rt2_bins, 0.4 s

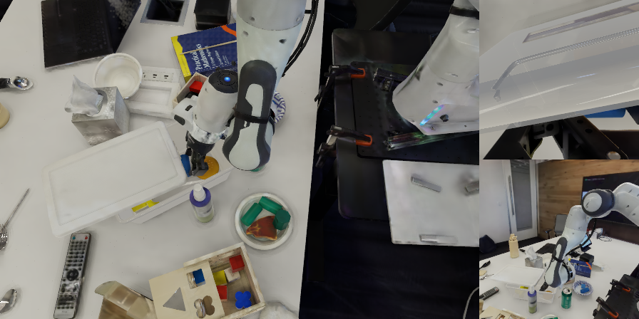R 579 132 26, 31 10 -94, -33 95 -1, 59. Camera 410 547 894, 3 -45 -89, -100 -8 0

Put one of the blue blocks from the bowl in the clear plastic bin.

0 128 128 130 129 128 127 42
